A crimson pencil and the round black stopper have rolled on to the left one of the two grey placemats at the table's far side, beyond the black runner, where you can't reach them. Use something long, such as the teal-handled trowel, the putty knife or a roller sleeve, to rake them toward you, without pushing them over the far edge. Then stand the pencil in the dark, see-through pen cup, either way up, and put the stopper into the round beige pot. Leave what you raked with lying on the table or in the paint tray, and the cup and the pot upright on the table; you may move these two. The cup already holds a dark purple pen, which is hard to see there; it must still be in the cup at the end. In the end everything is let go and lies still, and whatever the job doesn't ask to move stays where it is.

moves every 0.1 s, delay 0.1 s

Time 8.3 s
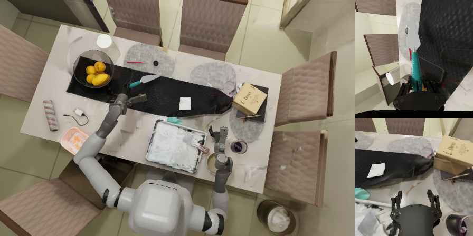C581 R567802285508559581600498492072e564790157 L428784351502568573491573432029e381755239

L518486524505509515490
L518487524505509516490
L517488523505508516490
L517488521505508516490
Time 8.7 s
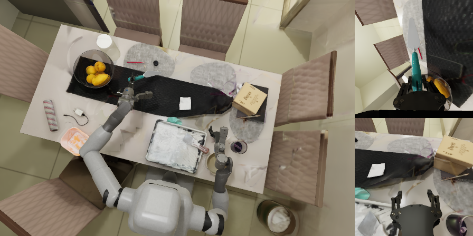C581 R567802285508559581600498492072e564790157 L435779361497562578466573441029e388753247

L517489520505509516490
L517489520505509516490
L516490520505508516490e514488514
L516490519505508516490e513487513
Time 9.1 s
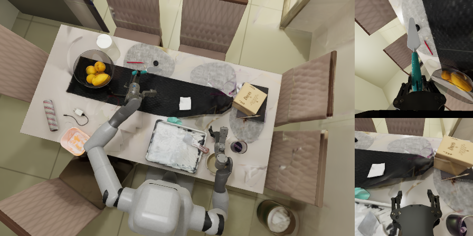C581 R567802285508559581600498492072e564790157 L441776369493555583442566451029e394750253

L515490518505509517490
L515491517505509516490
L515492516505509516490
L515493515505508517490
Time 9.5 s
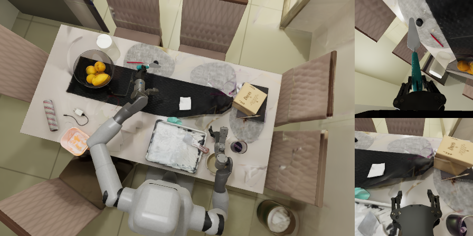C581 R567802285508559581600498492072e564790157 L447772375492548587424554463029e399747257

L515494514505508517490
L515494513505509516490
L513494513505509516490
L513495512505508516490
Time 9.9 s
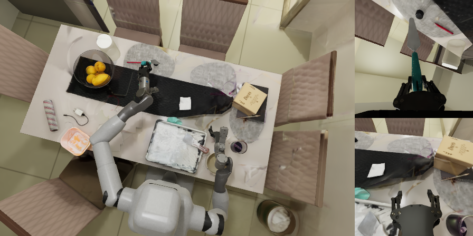C581 R567802285508559581600498492072e564790157 L453770381493539592408533479029e404744260

L514496511505508516490
L514497510504509517490
L513498510504508517490
L513498510505508516490
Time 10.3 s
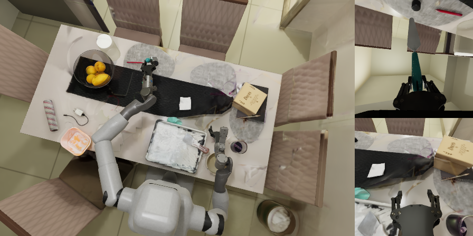C581 R567802285508559581600498492072e564790157 L458769385495532595401514491029e407742262

L509506507503506510490
L502511505502502505490
L500512504501501503490
L502511502
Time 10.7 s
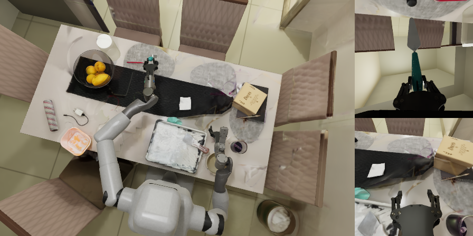C581 R567802285508559581600498492072e564790157 L462772388498528596400501498029e410742263

L501508502501501502490
L501507503
L501508502
L501507502500500502490
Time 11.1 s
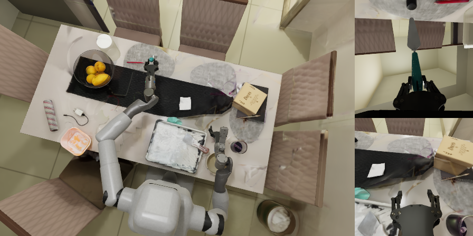C581 R567802285508559581600498492072e564790157 L462775388499527596400499499029e412743263

L501505502
L501502501
hold
hold
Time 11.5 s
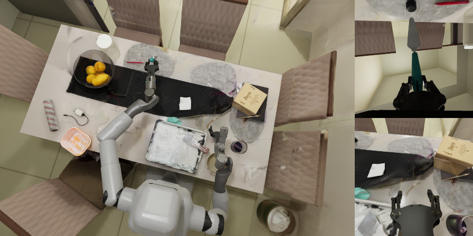C581 R567802285508559581600498492072e564790157 L462776389498527596400498499029e414743263

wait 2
L498500512497501500490
L497499524494501500490
L495503520496499499490
L496511512
L498509499492499499490
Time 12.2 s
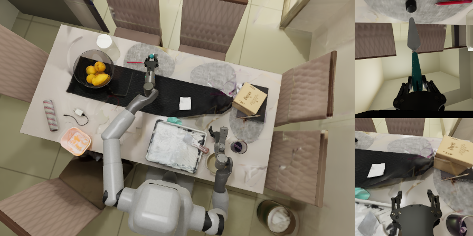C581 R567802285508559581600498492072e564790157 L462779396500532595400498500029e419741265

L499498490484499500490
L501485487484500499490
L501488485486500498490
L500492490492500499490
